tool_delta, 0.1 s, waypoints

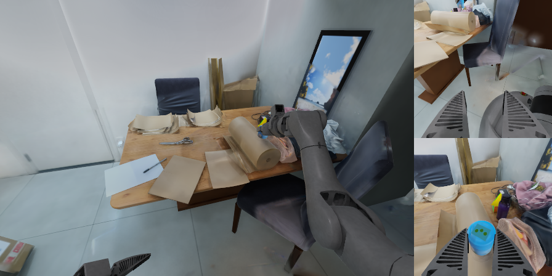R 305 445 770, 3 56 83, 100 0 -3, 57. L -159 595 198, 65 59 49, 60 0 -80, 83. Base. Camera 657, 0 54 84, 100 0 0

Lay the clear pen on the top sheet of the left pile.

R499500500500500500459 L499500500501500499502 B525503505
